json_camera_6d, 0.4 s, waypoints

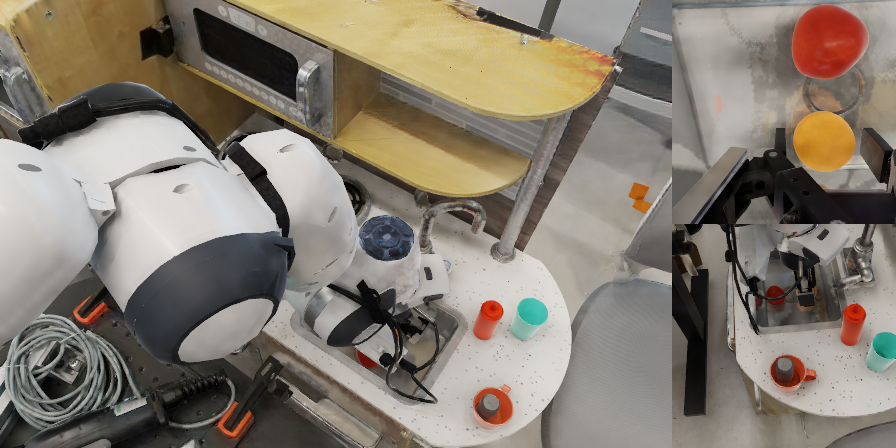R 94 174 1028, 8 48 88, -80 -49 34, 58. Camera 896, 0 -58 -82
{"arm": {"position": [0.094, 0.174, 1.028], "rotation": [-0.592, 0.729, -0.342, -0.802, -0.491, 0.341], "gripper": 0.058}}

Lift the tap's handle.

{"arm": {"position": [0.095, 0.102, 0.924], "rotation": [-0.597, 0.726, -0.341, -0.798, -0.493, 0.345], "gripper": 0.058}}
